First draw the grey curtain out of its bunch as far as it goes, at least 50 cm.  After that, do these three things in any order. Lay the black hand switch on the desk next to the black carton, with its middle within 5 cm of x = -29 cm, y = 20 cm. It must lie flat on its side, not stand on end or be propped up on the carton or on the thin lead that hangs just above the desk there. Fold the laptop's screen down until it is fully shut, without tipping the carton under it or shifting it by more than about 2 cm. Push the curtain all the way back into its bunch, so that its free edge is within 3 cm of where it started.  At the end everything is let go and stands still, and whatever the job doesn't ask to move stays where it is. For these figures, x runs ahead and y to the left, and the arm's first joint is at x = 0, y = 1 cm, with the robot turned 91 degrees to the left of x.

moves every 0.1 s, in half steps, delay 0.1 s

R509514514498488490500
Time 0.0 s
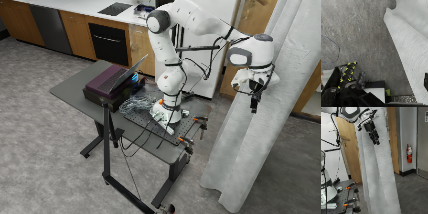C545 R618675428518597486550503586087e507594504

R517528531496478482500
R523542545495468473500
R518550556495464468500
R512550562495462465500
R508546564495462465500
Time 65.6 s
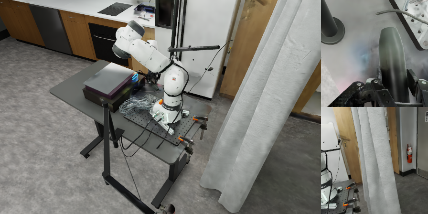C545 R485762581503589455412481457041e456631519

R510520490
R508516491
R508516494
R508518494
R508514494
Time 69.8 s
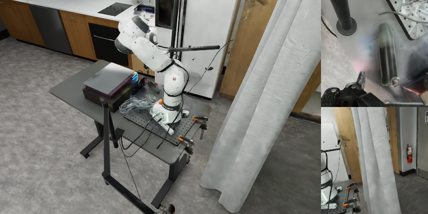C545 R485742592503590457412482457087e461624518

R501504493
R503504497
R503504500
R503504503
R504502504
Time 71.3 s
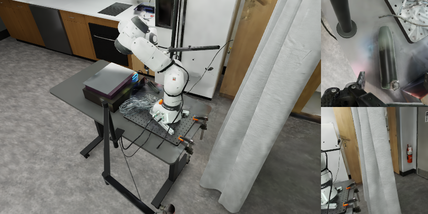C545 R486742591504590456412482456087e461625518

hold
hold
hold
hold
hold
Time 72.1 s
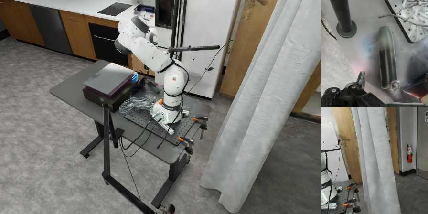C545 R486742591504590456412482456087e461625518

done
